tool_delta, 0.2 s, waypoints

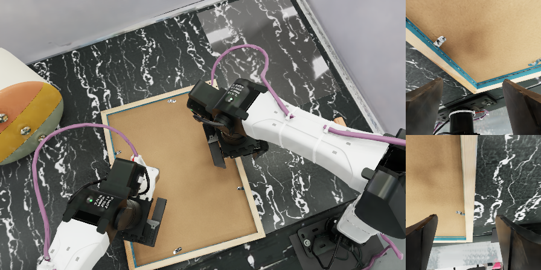R 84 668 147, 9 100 0, 96 -8 28, 71. L -155 691 -24, 8 100 -2, 97 -8 -23, 72. Camera 757, 0 96 29, 100 0 0

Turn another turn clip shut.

R530504497499501499501 L484525498503498528501
